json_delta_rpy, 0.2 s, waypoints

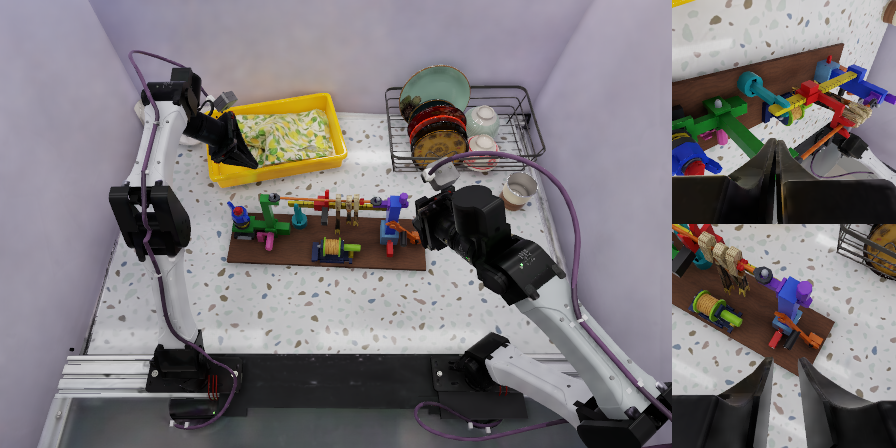R 246 -162 261, 78 36 -51, 45 -89 5, 20. L 433 193 194, 15 -66 -73, 8 -73 68, 1. Camera -159 8 966, 49 -1 -87, 0 -100 1

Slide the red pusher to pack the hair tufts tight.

{"right": {"position": {"x": -4.7, "y": -19.8, "z": -2.8}, "rotation": {"roll": 1.1, "pitch": -1.7, "yaw": 8.2}}, "left": {"position": {"x": 15.5, "y": -44.5, "z": 3.1}, "rotation": {"roll": -9.9, "pitch": -2.9, "yaw": -4.2}, "grip": 0.00}}
